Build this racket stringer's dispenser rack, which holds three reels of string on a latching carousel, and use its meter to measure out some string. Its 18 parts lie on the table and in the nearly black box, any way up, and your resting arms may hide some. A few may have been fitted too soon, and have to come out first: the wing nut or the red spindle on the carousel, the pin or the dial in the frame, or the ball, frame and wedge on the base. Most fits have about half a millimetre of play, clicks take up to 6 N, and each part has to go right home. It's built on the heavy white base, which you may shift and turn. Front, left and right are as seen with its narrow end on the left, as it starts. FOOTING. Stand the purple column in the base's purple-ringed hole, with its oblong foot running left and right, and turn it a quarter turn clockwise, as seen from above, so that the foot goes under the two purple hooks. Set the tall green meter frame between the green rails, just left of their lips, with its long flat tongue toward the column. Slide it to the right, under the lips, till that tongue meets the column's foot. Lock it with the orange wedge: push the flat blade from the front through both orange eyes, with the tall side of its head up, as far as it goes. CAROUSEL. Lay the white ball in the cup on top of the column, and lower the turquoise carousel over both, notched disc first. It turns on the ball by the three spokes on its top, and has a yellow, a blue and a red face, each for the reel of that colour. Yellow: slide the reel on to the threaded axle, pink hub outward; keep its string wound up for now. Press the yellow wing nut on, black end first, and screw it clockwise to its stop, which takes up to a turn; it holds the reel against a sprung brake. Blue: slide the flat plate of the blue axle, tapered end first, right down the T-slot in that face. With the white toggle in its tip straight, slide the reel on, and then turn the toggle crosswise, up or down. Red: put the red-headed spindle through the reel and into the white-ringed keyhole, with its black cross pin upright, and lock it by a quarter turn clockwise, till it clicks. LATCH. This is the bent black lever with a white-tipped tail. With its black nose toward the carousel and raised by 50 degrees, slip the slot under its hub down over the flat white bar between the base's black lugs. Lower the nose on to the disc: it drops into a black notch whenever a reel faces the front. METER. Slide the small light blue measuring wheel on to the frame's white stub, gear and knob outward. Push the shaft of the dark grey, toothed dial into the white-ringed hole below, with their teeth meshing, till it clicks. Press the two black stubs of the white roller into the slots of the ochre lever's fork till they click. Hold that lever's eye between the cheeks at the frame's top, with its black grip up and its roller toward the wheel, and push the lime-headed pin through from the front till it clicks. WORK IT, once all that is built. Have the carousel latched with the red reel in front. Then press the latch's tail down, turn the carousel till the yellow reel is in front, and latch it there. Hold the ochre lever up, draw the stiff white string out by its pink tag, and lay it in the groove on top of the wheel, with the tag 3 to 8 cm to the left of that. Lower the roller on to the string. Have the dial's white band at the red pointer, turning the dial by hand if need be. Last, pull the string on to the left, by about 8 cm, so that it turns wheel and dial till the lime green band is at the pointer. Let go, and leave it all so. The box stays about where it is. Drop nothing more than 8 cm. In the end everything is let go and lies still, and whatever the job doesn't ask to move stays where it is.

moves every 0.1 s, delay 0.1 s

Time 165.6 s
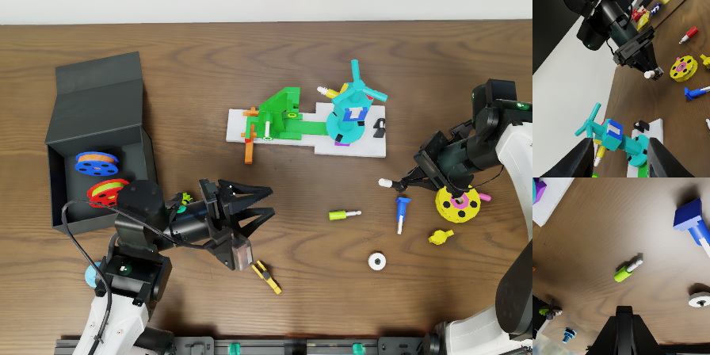C570 R561695319451587501562536430008 L500660299594513530510577437031

R464471490518476512492 L520511475514521499500
R464470489518476512492 L519512474515521498500
R465469488519477513492 L519513473515521497500
R466469488519477513492 L520514471514521498500
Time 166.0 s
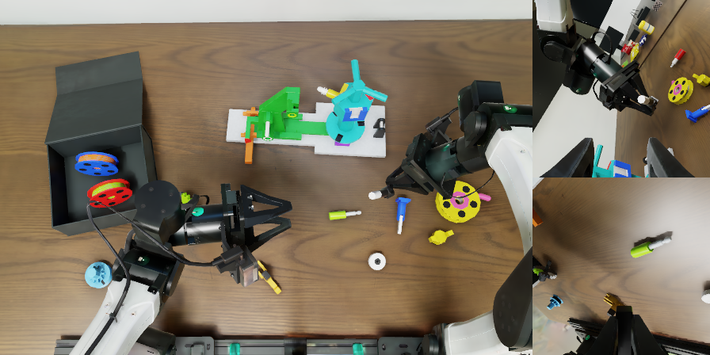C570 R551690316442581499572551454008 L508661293599506510499589455031

R467470487519477513492 L527513475509516499500
R467470487519477514492 L534510481506510499500
R468469486519477514492 L524509490501504500500
R469468486519478515492 L512509499
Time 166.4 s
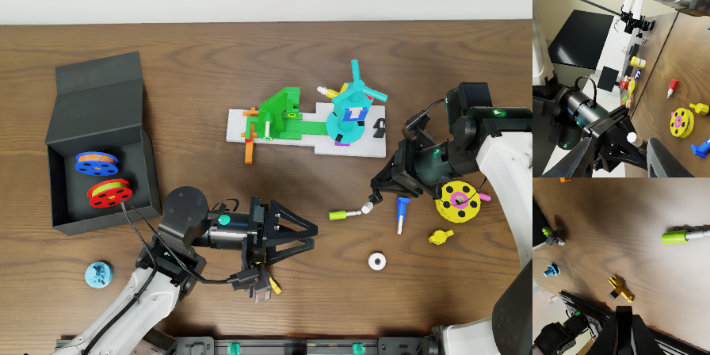C570 R544686313435576497574563475008 L516662285600503492495594467031

R469467486520478515492 L504505503499497501500
R469467486521479515492 L502504502
R470466485521479516492 L502504501
R471466484521479516492 L502504501
